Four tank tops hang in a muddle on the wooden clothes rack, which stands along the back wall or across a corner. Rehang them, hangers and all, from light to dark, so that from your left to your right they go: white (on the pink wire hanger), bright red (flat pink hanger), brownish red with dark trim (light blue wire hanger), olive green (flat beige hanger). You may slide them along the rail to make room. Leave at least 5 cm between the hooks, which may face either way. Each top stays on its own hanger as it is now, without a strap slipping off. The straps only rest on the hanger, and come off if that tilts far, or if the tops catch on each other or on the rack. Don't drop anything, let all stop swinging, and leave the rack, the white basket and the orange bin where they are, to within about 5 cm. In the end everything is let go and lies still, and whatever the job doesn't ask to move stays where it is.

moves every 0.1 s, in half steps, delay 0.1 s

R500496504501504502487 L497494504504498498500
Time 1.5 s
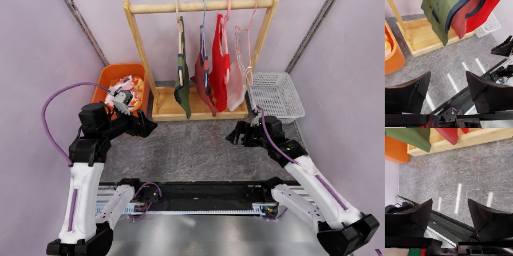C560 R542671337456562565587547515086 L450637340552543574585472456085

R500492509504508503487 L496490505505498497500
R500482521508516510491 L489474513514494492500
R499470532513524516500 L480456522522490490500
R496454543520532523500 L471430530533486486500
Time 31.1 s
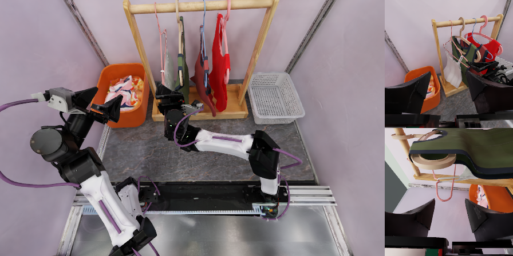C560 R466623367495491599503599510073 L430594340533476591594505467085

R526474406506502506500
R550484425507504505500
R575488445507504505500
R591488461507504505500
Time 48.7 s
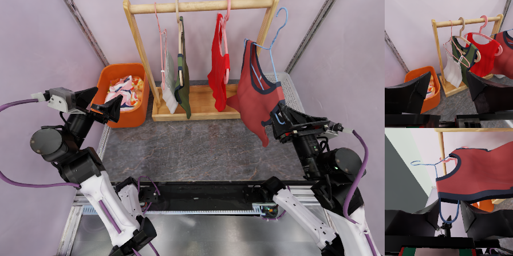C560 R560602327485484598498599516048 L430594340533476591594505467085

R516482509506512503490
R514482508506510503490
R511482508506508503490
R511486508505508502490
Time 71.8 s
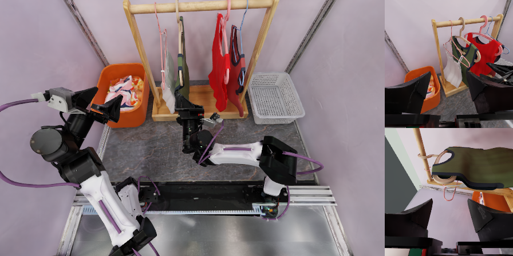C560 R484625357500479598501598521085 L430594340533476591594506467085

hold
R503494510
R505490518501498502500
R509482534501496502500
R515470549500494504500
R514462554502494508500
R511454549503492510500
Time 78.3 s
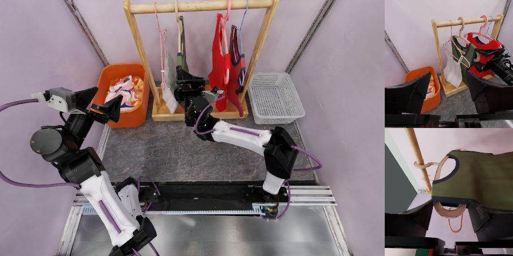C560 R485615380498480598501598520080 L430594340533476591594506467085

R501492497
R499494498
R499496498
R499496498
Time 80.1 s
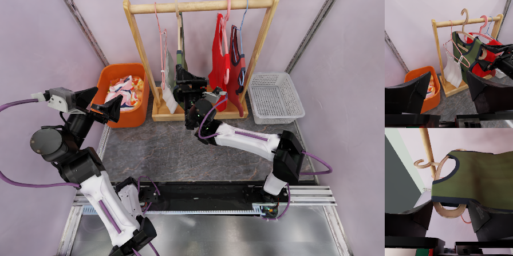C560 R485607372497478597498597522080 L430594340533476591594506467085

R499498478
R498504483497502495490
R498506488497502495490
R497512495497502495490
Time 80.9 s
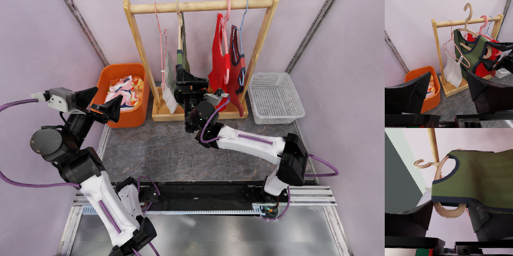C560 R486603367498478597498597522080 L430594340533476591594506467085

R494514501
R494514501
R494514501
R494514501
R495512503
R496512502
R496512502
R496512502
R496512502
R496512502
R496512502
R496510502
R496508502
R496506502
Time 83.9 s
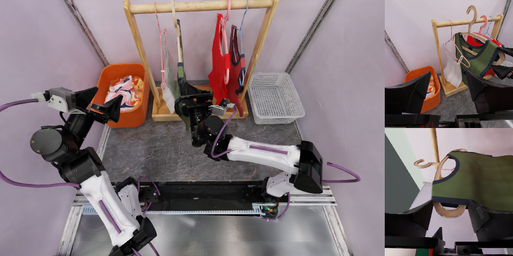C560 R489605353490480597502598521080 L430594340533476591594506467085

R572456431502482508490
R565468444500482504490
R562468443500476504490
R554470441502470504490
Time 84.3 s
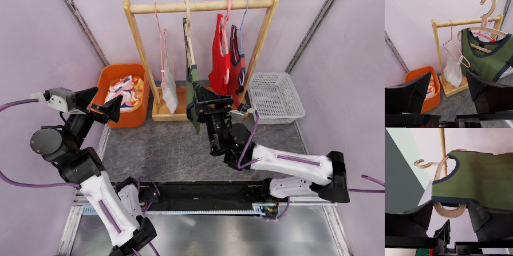C560 R501599344486479597498598521080 L430594340533476591594506467085

R541482446500468500490
R544482444500466500490
R546482443500464500490
R537490447499466498490
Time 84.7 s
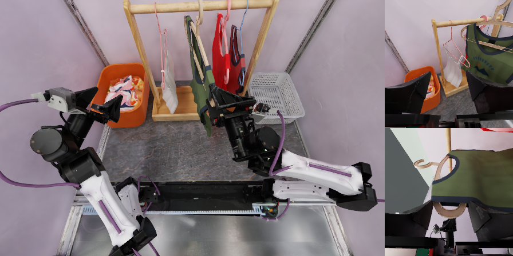C560 R511594336476478594494597522080 L430594340533476591594506467085

R543490449499464498490
R545490450497464499490
R538492454497466499490
R552486453497470499490
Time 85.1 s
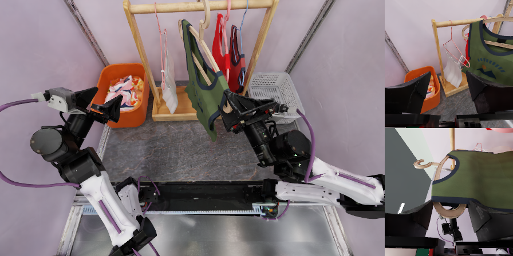C560 R520592328462478590492597521080 L430594340533476591594506467085

R557478450496470502490
R556472453497472504490
R566460445498474508490
R567456440499474510490
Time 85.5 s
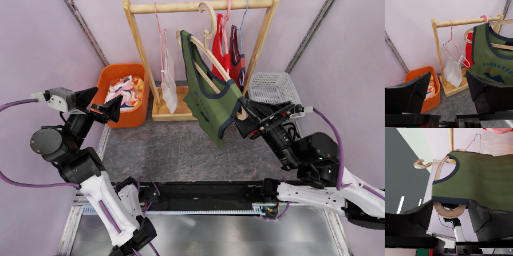C560 R529593322451480585493598519080 L430594340533476591594506467085

R566454438499476510490
R566458437499480510490
R566460429499482510490
R566458425500482509490
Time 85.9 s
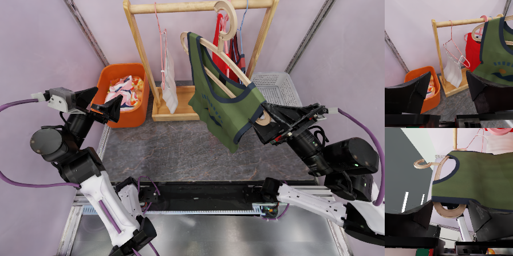C560 R539589315444480581491598518080 L430594340533476591594506467085

R570454425501488511490
R575450425501494511490
R572454424500496512490
R566456416500494509490
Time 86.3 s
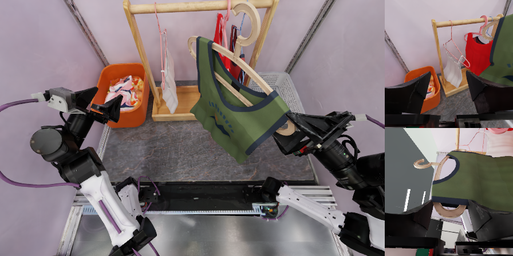C560 R550585305442480579491598518080 L430594340533476591594506467085

R565458414500498509490
R566458420500506509490
R566460420501516511490
R563462420501520511490
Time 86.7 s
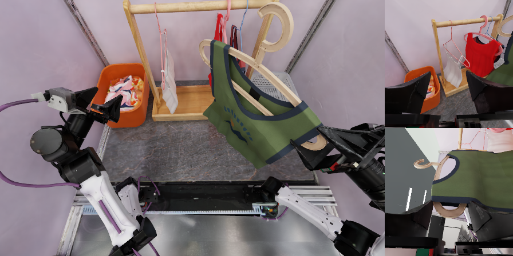C560 R559581294442480579491598517080 L430594340533476591594506467085

R552468433500520509490
R542470443502528508490
R530476456499534507490
R518478479499546507490
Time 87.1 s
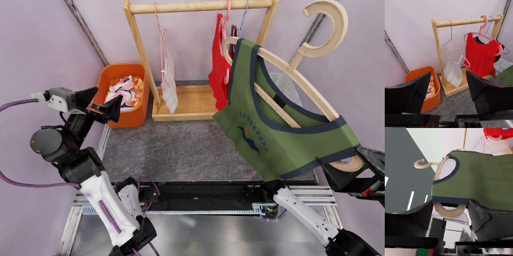C560 R567578282453478585491598520080 L430594340533476591594506467085

R509478495499550507490
R500480521499550507490
R498480538499548507490
R501480556501542506490
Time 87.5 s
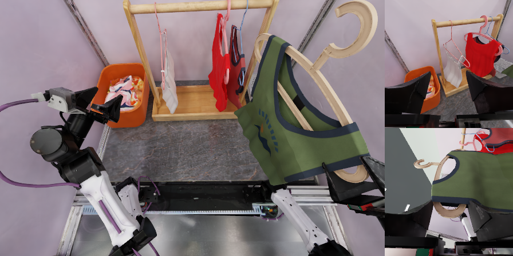C560 R569579279477479595497598521080 L430594340533476591594506467085

R505482571504536507490
R507482583508526507490
R510474581516520507490
R512462571524514507490
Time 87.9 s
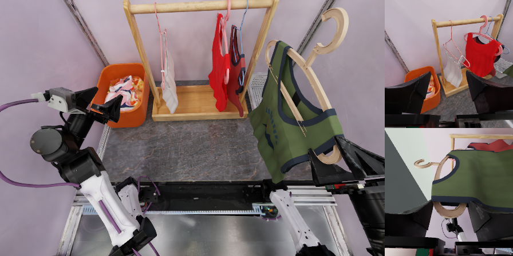C560 R568585292492490599501599510080 L430594340533476591594506467085

R511452562532510508490
R509448557534508508490
R505448559534504508490
R501450559532502508490
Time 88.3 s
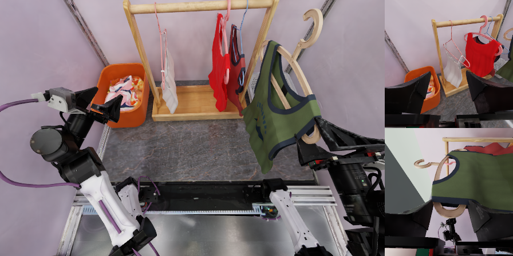C560 R567590305494492599501600508080 L430594340533476591594506467085

R498452558532500508490
R497454557532500508490
R495456553532500508490
R498450538532500508490
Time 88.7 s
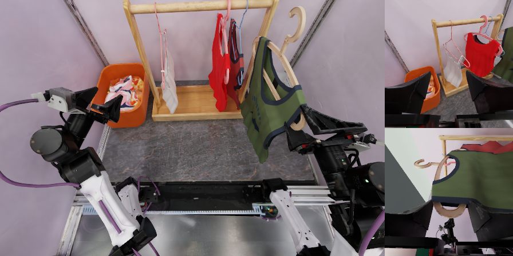C560 R565594316491491599501600509080 L430594340533476591594506467085

R500446530530502509490
R502442524530502509490
R505444525529504507490
R503448526525504509490
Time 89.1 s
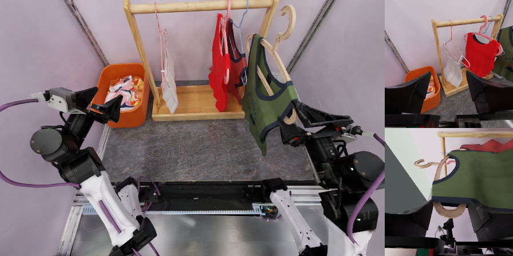C560 R563596322488489599500599511080 L430594340533476591594506467085

R505448522524504507490
R506448515524504507490
R507448512524504507490
R506448511523502508490
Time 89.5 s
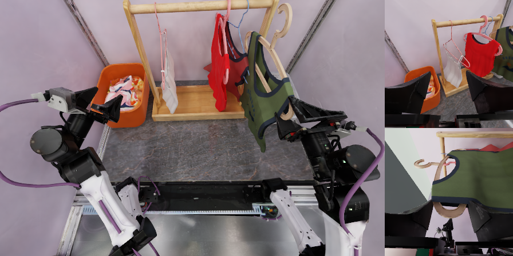C560 R563597326488488599500599512080 L430594340533476591594506467085

R504448511523502508490
R501450511523500508490
R498450505523500508490
R500446500523500508490
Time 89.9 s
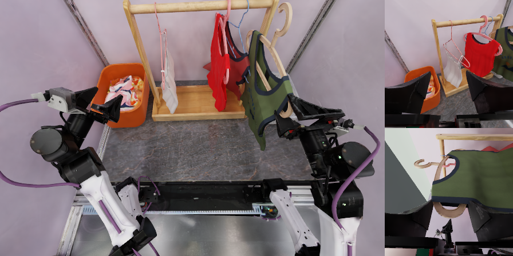C560 R563598328489488599500599512080 L430594340533476591594506467085

R503444496523502508490
R511442499523506508490
R513444499522506506490
R512444498522506506490
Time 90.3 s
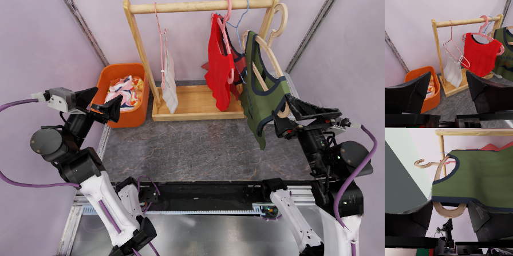C560 R561598328486488598499599512080 L430594340533476591594506467085

R510446497522504506490
R500448491522498506490
R497454486519496506490
R498462488515498503490
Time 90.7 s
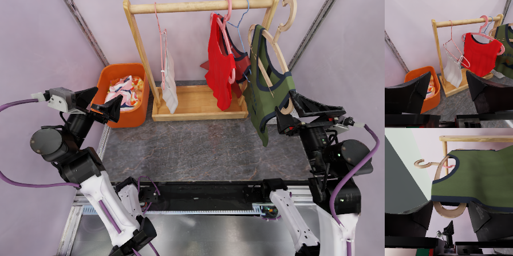C560 R563595330490483598499599516080 L430594340533476591594506467085

R497476490510498501490
R501488493
R503498496
R504504500
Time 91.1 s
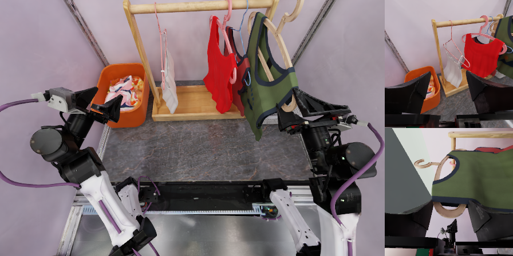C560 R562591328488477596497597523080 L430594340533476591594506467085

R504506500
R504508503
R503510501
R503510501
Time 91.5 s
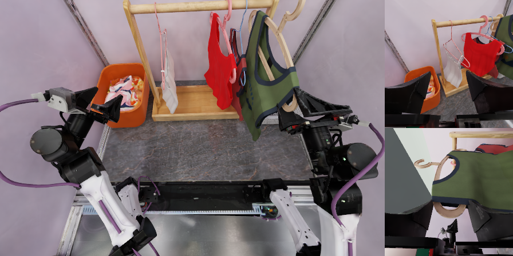C560 R562590328488476596497597524080 L430594340533476591594506467085

R501510502
R501508502
R501506502
hold
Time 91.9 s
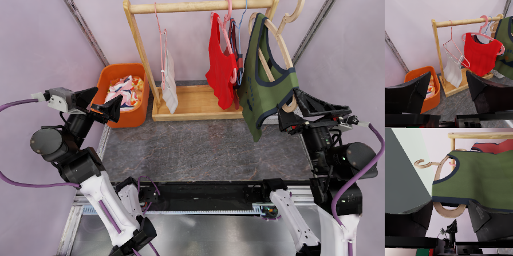C560 R563591328489478597497597522080 L430594340533476591594506467085

hold
hold
hold
hold
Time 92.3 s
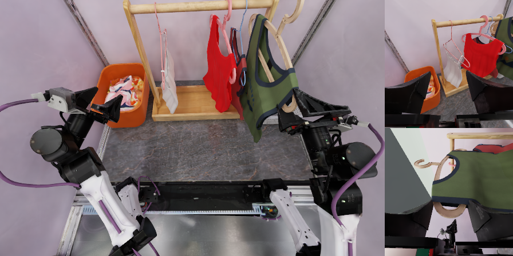C560 R563591328489478597497598522080 L430594340533476591594506467085

hold
hold
hold
hold
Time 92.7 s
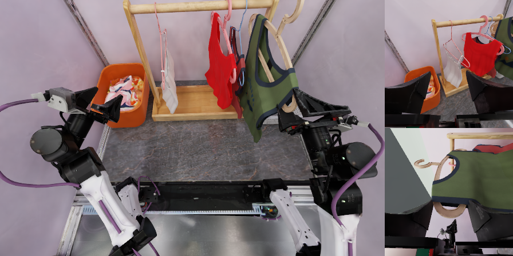C560 R563591328489478597497598522080 L430594340533476591594506467085

hold
hold
hold
hold
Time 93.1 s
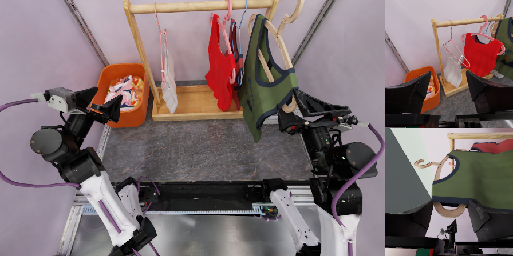C560 R563591328489478597497598522080 L430594340533476591594506467085

hold
hold
hold
hold
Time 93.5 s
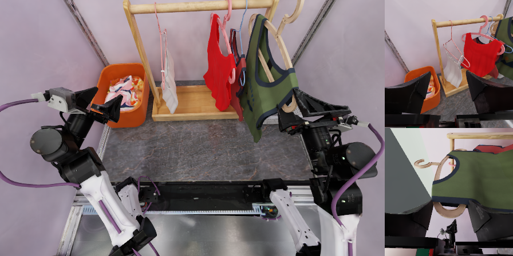C560 R563591328489478597497598522080 L430594340533476591594506467085

hold
hold
hold
hold
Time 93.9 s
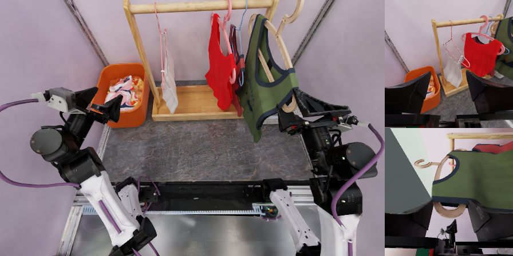C560 R563591328489478597497598522079 L430594340533476591594506467085

hold
hold
hold
hold
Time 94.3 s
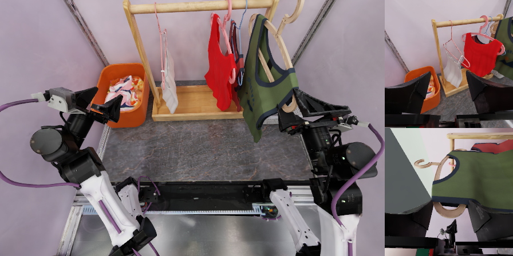C560 R563591328489478597497598522079 L430594340533476591594506467085

hold
hold
hold
hold
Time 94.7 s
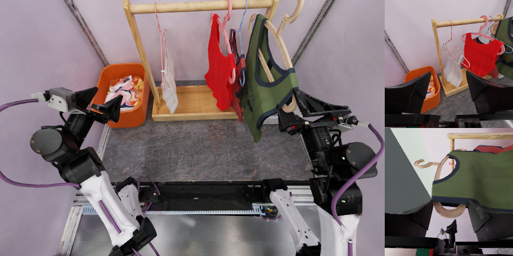C560 R563591328489478597497598522079 L430594340533476591594506467085

hold
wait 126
R499504507
R500508516
R498514533
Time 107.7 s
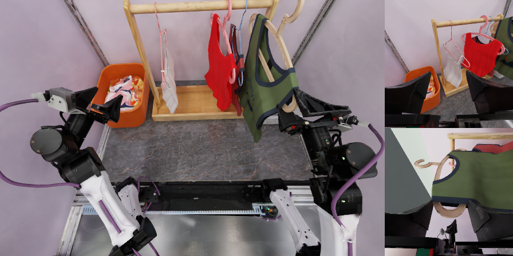C560 R563592329489478597497598522079 L430594340533476591594506467085

R497516545
R495516553
R493516558
R494514556
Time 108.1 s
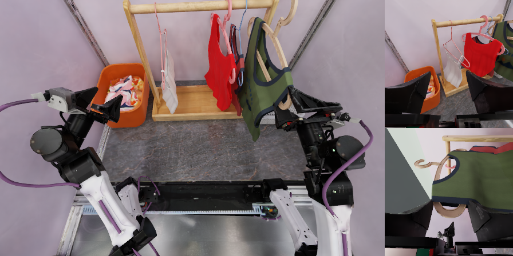C560 R563596335490480598498598520079 L430594340533476591594506467085

R492510552505498502490
R493504550508498502490
R495502549510498501490
R496502550510500501490
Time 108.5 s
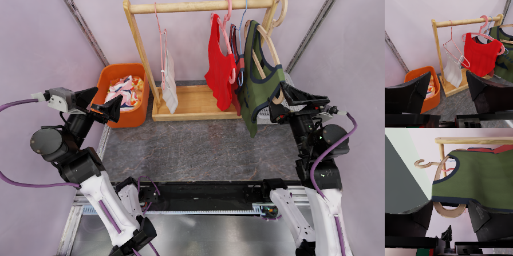C560 R563601344490482598498598518079 L430594340533476591594506467085

R496500550510500501490
R496498550510502501490
R496496550510504501490
R496494550510504501490
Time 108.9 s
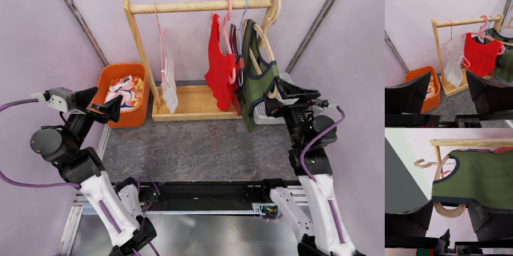C560 R562604352490482598497598518079 L430594340533476591594506467085

R497492545509504500490
R499488530509504500490
R498488526509504500490
R499484519512504500490
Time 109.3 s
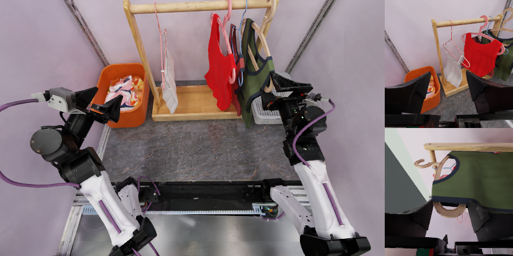C560 R562607361492483598498599517079 L430594340533476591594506467085

R497484520510502501490
R495492521507502501490
R495494516
R496492514
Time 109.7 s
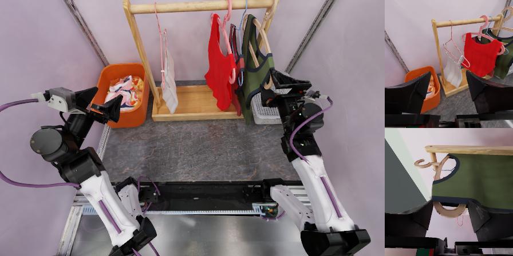C560 R562607364494481598498598519079 L430594340533476591594506467085

R496492514
R497492515
R495492512
R497490506
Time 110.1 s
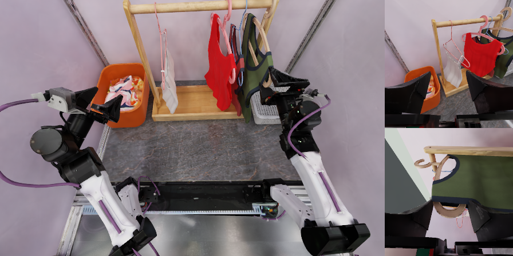C560 R562607367494481598498598519079 L430594340533476591594506467085

R496488500
R496486497
R496486497
R496488497
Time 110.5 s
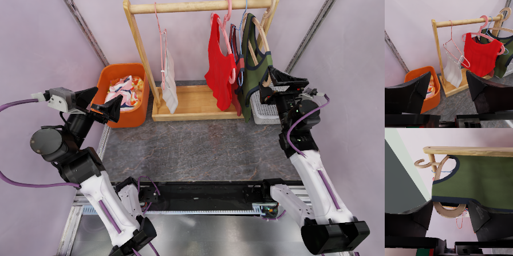C560 R562607367494481598498598519079 L430594340533476591594506467085

R497490499
R497492499
R497496499
hold
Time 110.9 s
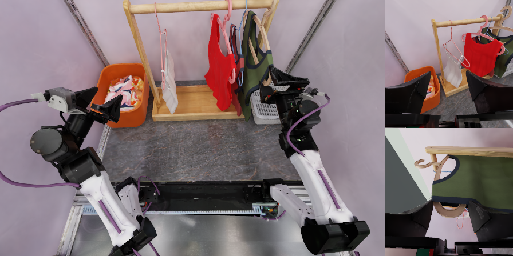C560 R562606367494479598498598521079 L430594340533476591594506467085

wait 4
R501506506
R501510515
R504518528
R507528537
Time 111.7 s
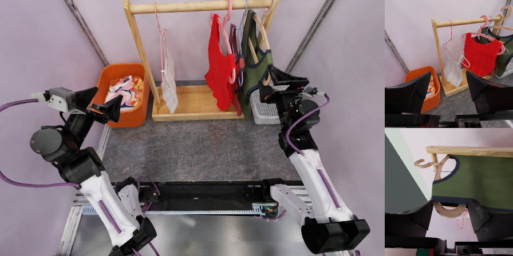C560 R562606368494478597498598522079 L430594340533476591594506467085

R507530542
R509528541
R508520539
R505512534
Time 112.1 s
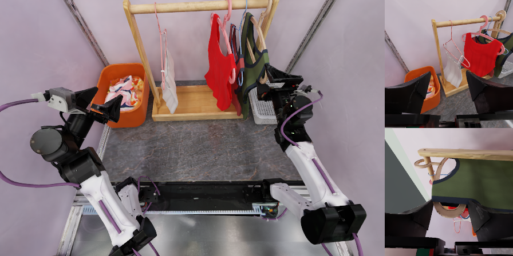C560 R562611375495480598498598520079 L430594340533476591594506467085

R503506521
R504508516
R504506511
R504508511
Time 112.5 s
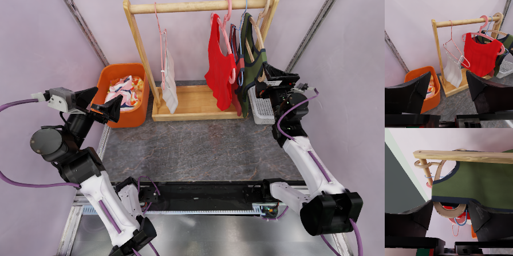C560 R562612379495480598498598520079 L430594340533476591594506467085

R504514511
R505522509
R506524506
R505524504
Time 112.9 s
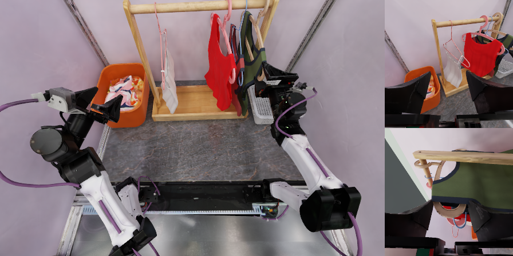C560 R562613381495479598498598521079 L430594340533476591594506467085

R505518504
R505512502
R505508502
R504508500
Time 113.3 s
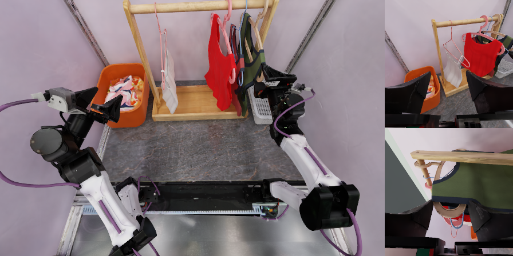C560 R562615381495478598498598521079 L430594340533476591594506467085

R504510500
R504510500
R504510500
R503506501
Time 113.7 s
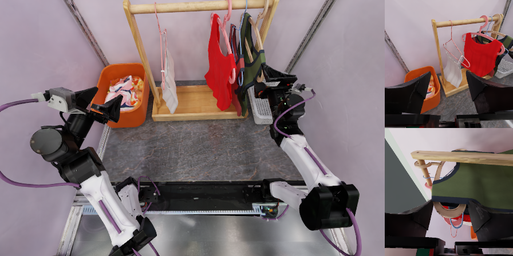C560 R562616381495478597498598522079 L430594340533476591594506467085

hold
hold
hold
hold
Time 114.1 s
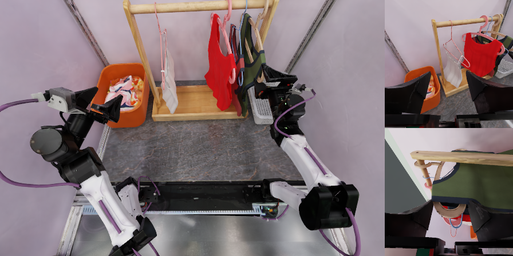C560 R562616381494478597498598522079 L430594340533476591594506467085

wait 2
R500502500498500501514
R500502500498500501507
R500502500498500501507
R501506502
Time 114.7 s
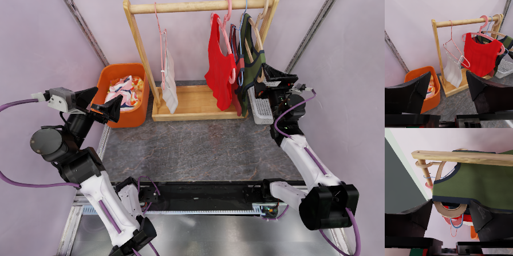C560 R562615381494477597498597523085 L430594340533476591594506467085

R501510502
R501510502
R501510502
R501510493
